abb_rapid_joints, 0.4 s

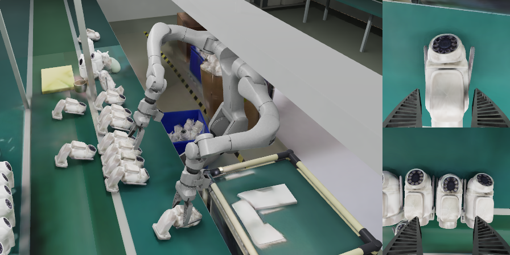R joints 26 -19 -119 -103 -15 3 61, 309 25 183, 44 1 -90, -4 100 -1, 104. L joints 67 80 15 -92 61 -73 -41, 213 486 83, 26 3 -96, -11 99 0, 101. Base. Camera 531 1497 1268, -28 -77 -56, -94 35 0
T_ROB_R: MoveAbsJ [25.9,-18.8,-119.0,-103.4,-15.3,2.5,60.9], vmax, fine, tool0;
T_ROB_R: g_MoveTo 104.0;
T_ROB_L: MoveAbsJ [66.9,79.6,15.5,-91.9,61.2,-73.3,-40.5], vmax, fine, tool0;
T_ROB_L: g_MoveTo 100.5;
Set_base [0.0,0.0,0.0];

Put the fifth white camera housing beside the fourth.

T_ROB_R: MoveAbsJ [35.3,-38.0,-125.4,-121.9,-22.0,4.3,58.6], vmax, fine, tool0;
T_ROB_R: g_MoveTo 105.1;
T_ROB_L: MoveAbsJ [66.5,79.3,15.8,-91.8,61.3,-73.3,-40.7], vmax, fine, tool0;
T_ROB_L: g_MoveTo 41.1;
Set_base [-0.2,-0.3,0.0];
